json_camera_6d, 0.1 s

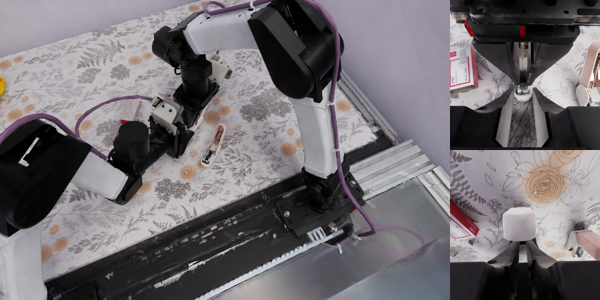R -88 -77 784, 0 46 89, 82 51 -26, 12. L -101 -52 792, 55 -57 60, 82 50 -28, 27. Camera 690, 0 -47 -88
{"right": {"position": [-0.088, -0.077, 0.784], "rotation": [0.574, -0.728, 0.374, 0.819, 0.510, -0.265], "gripper": 0.012}, "left": {"position": [-0.101, -0.052, 0.792], "rotation": [0.142, -0.647, -0.749, 0.820, 0.501, -0.278], "gripper": 0.027}}

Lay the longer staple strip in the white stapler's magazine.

{"right": {"position": [-0.089, -0.078, 0.784], "rotation": [0.572, -0.729, 0.376, 0.820, 0.508, -0.264], "gripper": 0.005}, "left": {"position": [-0.101, -0.052, 0.791], "rotation": [0.142, -0.647, -0.749, 0.820, 0.500, -0.277], "gripper": 0.012}}
